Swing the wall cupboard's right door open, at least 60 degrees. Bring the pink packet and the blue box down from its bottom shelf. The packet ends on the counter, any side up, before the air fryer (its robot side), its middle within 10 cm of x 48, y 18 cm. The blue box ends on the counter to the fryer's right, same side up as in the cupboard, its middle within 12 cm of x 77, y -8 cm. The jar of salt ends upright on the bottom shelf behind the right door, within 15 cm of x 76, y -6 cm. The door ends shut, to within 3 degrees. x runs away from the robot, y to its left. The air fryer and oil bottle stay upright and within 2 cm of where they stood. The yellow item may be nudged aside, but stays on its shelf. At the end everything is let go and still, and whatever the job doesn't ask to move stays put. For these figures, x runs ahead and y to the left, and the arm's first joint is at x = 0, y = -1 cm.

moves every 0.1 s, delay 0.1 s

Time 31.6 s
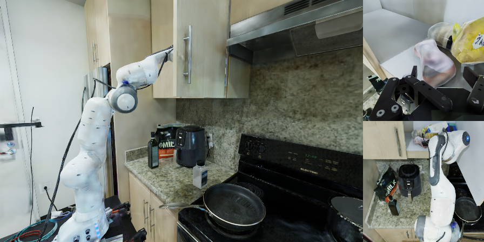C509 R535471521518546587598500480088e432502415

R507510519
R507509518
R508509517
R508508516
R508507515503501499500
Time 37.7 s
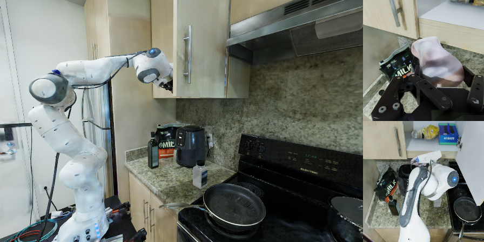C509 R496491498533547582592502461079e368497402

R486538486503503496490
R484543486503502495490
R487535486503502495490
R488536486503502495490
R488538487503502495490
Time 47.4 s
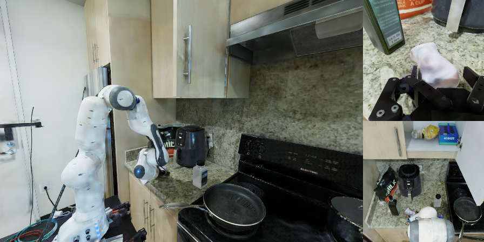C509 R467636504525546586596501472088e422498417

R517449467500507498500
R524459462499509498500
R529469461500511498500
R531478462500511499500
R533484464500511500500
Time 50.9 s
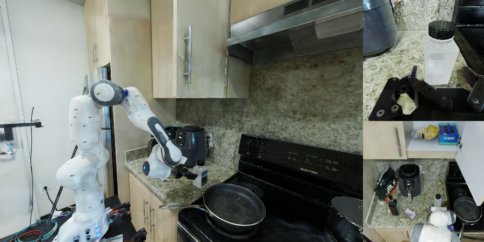C509 R522619466572538559563501423088e419495408

hold
R499498502
R499497501
R498498501
R498498501
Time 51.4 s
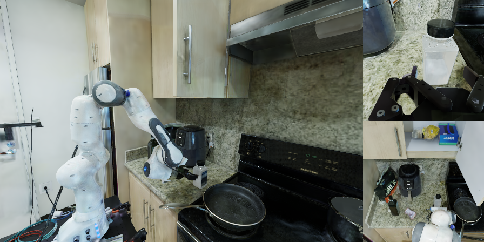C509 R522620466572537559563500423088e420496408

R498498500
R498498500
R499498499
R499498499
R499498499
R499498499
R499499499
hold
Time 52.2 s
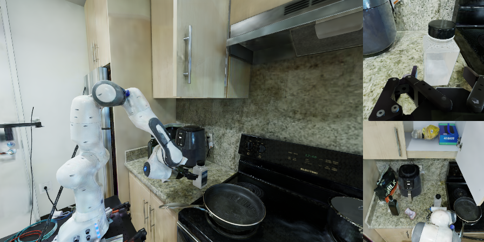C509 R522619466572537559564500423088e420496408

R498500499
R498501499
R498501499
R503503501500499500500
R508506504501497500500
R514508507501496500500
R519510510501495499500
R523513514502495500500
R524515516502496500500
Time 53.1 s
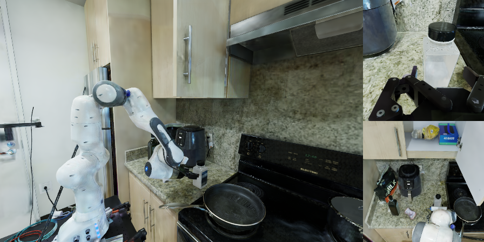C509 R524619467571537560565499424088e422496408

R523516516501497500500
R519515513
R516514512
R514513511
R514513511
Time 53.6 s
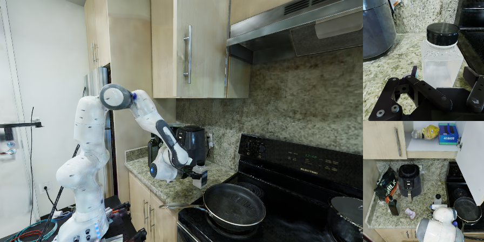C509 R529621470570536562566501425088e428498408

R513513512
R513513512
R513514512
R511513510
R509513508
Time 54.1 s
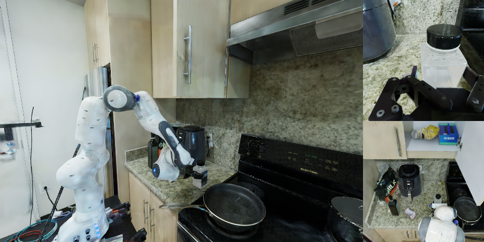C509 R532621473570535562566501425088e431500408

R507512506
R506512504
R505511504
R505511504
R505510503
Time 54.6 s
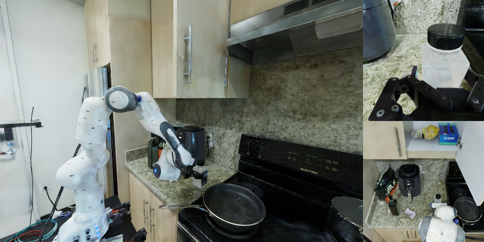C509 R532622474570535563567501425088e433501408

R504508502
R503505501
hold
hold
R499497500
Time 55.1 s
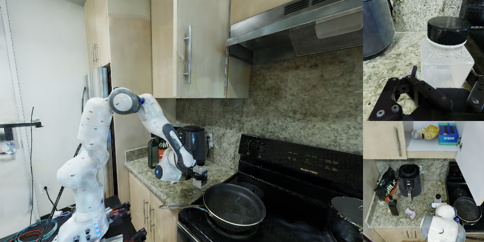C509 R534625475569536562567500426088e436502409

R498497500
R498497499
R498497499
R498497499
R498497499
R498497499
R498497499
R498498499
R498499499
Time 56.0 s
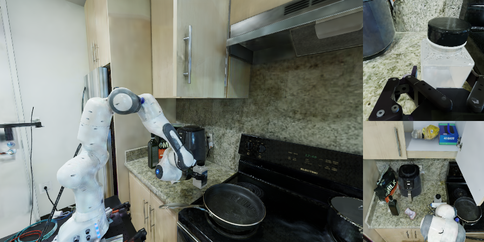C509 R534624475569536563567499426088e435502409

R498499499
R498500499
R498500499
hold
hold
hold
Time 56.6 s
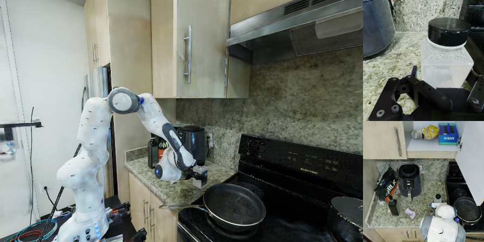C509 R534624475569536563567499426088e435502409

hold
hold
R500500500501500500460
R500500500501500500460
R500500500501500500460
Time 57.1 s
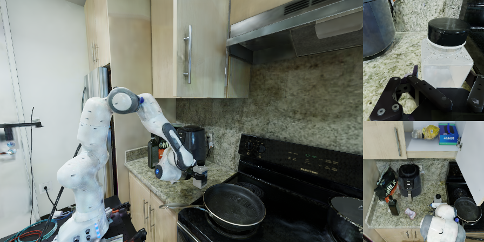C509 R533624474569536563567500426079e435502409

R500500501501500500460
R500500501500500500460
R500500501500500500460
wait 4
R500486501
R500473501
R499455501
